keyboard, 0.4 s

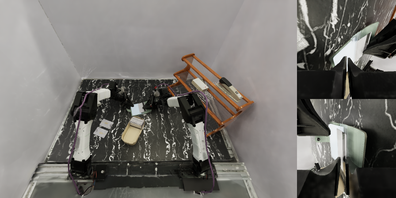R -20 788 540, -83 50 23, 54 83 12, 10. L -118 789 560, 75 63 18, 61 -78 14, 0. Camera 812, 1 79 62, 100 -1 0

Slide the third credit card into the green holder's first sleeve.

-
